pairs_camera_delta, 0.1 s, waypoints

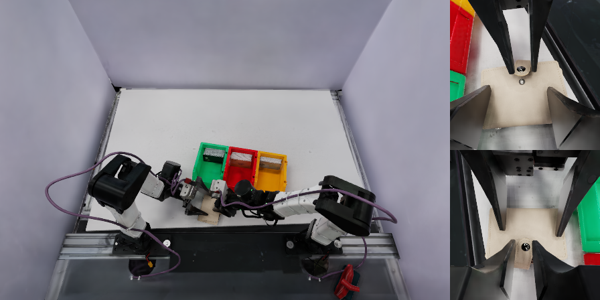R -34 210 927, -85 12 51, 20 -83 53, 19. L -63 207 949, 95 32 0, -29 84 -46, 69. Camera 957, 1 -52 -86

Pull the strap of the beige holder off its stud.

R: position x=-9 y=-14 z=-13 rotation rx=+2.5 ry=-5.2 rz=+2.4 grip=-11 | L: position x=-12 y=+15 z=+24 rotation rx=+0.5 ry=-7.6 rz=+0.9 grip=+1
